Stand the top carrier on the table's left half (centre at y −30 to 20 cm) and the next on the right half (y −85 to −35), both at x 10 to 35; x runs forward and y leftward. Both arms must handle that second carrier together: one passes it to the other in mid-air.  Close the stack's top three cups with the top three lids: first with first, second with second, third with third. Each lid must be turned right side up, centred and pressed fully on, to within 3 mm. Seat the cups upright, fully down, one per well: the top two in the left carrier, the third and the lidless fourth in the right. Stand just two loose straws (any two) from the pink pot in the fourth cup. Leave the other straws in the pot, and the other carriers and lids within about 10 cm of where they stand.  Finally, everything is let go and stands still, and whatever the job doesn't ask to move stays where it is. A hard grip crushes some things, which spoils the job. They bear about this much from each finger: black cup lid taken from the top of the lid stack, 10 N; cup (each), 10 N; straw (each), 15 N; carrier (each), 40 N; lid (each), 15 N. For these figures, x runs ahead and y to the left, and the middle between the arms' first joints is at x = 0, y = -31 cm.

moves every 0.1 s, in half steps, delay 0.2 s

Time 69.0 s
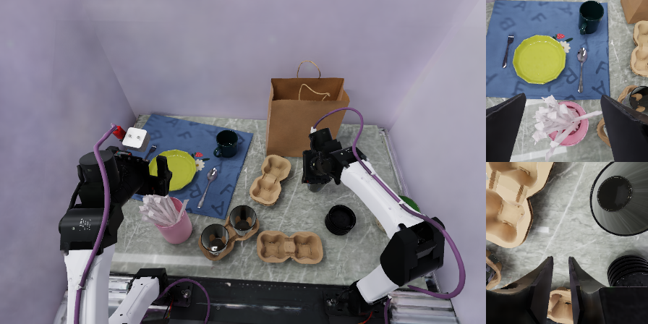C557 R553695365488588547599513500020 L442645345521544587597499476086

R571516539488498501500
R571512541488498503500
R546512526490496503500
R540514527492494503500
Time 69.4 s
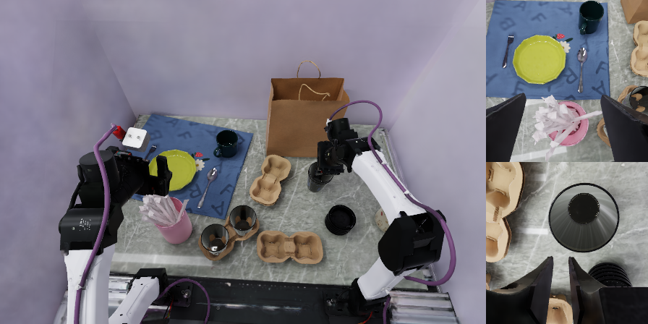C557 R567694373492588546599513494020 L442645345521544587597499476086

R534520523492494503500
R536520527492494505500
R532520522492496505500
R525524516492494505500
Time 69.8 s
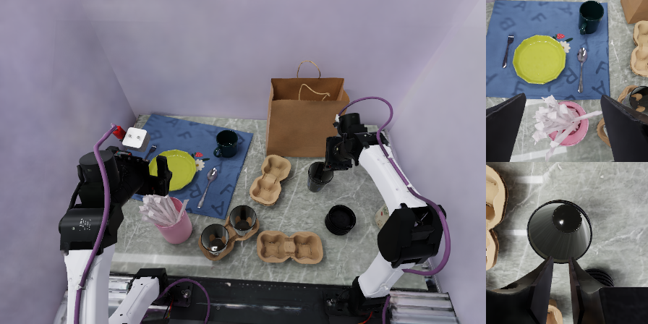C557 R573695377493589546599512492020 L442645345521544587597499476086

R515526511492492505500
R513528513492492505500
R513528513494494504500
R513528515494494504500
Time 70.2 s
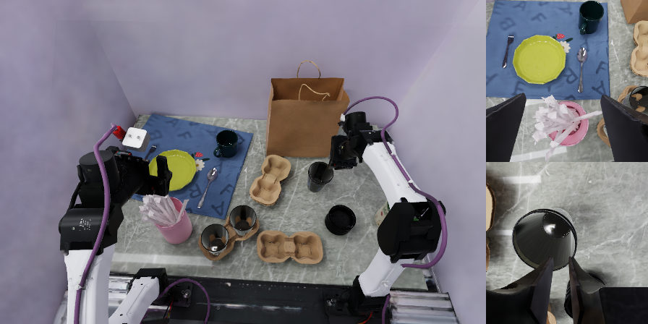C557 R577697379493589545599512491020 L442645345521544587597499476086

R513524515496494506500
R513528515496494506500
R513528515496494506500
R507526513496494504500
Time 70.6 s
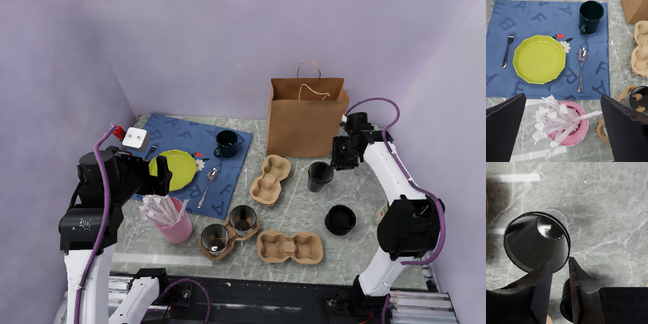C557 R580699379494590544599512491020 L442645345521544587597499476086

R503526510494492504500
R499524508494492504500
R499522508494494506500
R499520508496494506500
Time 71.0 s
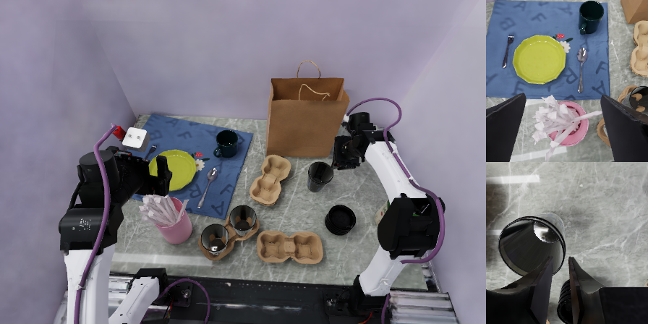C557 R581699380494590544599512490020 L442645345521544587597499476086

R499518508496494506500
R500516506496494504500
R500508506
R498498504
